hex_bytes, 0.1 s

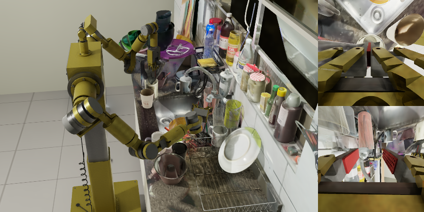R 267 1143 1686, 23 19 95, -97 -6 25, 54. L -35 1146 2054, 0 100 -3, -59 -3 -81, 0. Camera 1462, 0 56 83, 100 0 0

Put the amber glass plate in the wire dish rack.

8A18AD86C79D884762517800800800800800800FFF
